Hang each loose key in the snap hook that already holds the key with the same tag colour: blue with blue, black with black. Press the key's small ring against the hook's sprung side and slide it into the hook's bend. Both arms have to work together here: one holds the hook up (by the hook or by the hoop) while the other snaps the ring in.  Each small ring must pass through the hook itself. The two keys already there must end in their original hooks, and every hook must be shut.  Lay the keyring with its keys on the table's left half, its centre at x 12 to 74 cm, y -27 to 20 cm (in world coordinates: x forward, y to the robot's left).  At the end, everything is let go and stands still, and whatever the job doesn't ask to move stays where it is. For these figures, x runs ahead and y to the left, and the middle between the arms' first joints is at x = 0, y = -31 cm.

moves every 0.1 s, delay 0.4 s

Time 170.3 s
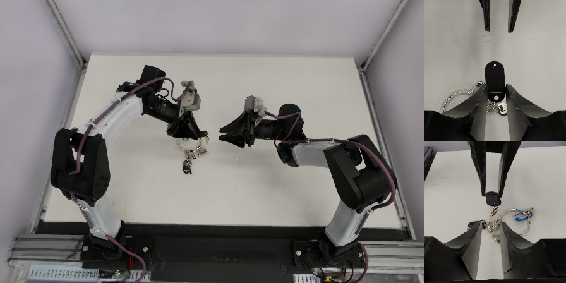C560 R504696369400500509509502600019 L489701372587549489493490401021

R499498501 L505486502504502495500
L503489501503501497500
L501493500
L500495499
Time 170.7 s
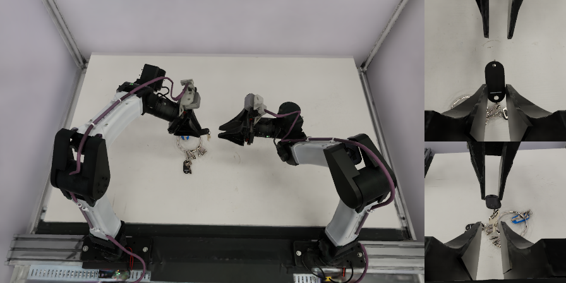C560 R503695370400500509509502600019 L491699373588546489491493401021

L499497499
hold
hold
L499502500
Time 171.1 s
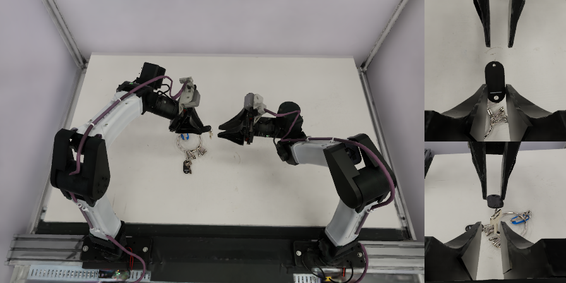C560 R503695371400499510510502600019 L492697374590542489489496401021

L499502500
L499502500
L499502500
L499502500
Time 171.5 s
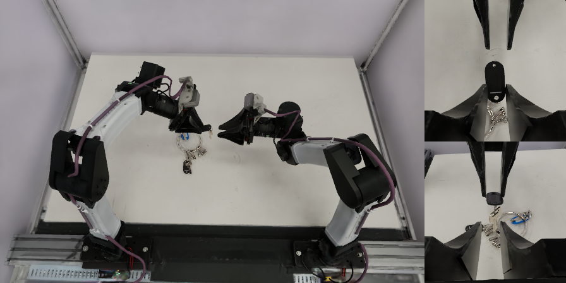C560 R503695371400499510510502600019 L492695374590542489489498401021

L499502500
L499502500
L499502500
L499502500
L499502500
L499502500
R496499501 L499502500
R493499503 L499502500
R493499503
R493501503
R494503504
R495503503
R494503504
R495504503
R494504503
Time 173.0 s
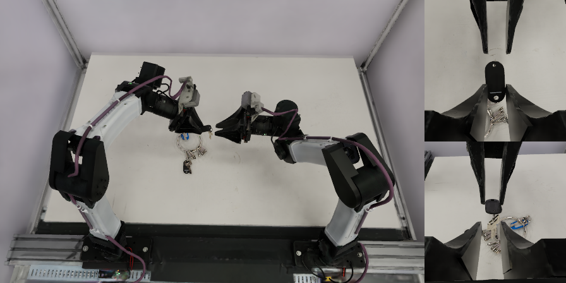C560 R501693371400498509509500600019 L492695373590542489489497401021

R495504502
R497504502
R499504502
R500504502
